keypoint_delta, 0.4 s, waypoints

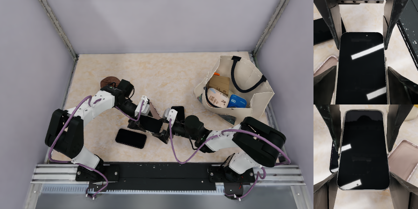R -27 840 352, -93 16 34, 35 3 94, 72. L -71 825 369, 82 48 -32, -35 -3 -94, 75. Camera 955, -3 87 49, 100 4 0

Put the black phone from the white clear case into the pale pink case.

R497496500501494505498496497 L500500500507498514496495485
